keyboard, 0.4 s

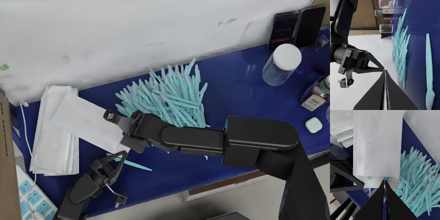R -94 1117 253, -34 93 15, 41 0 91, 2. L -115 1134 194, 72 0 70, 0 100 0, 1. Camera 1221, 0 96 28, 100 0 0

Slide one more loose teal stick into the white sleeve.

R> a2 w1 z13 L> x1
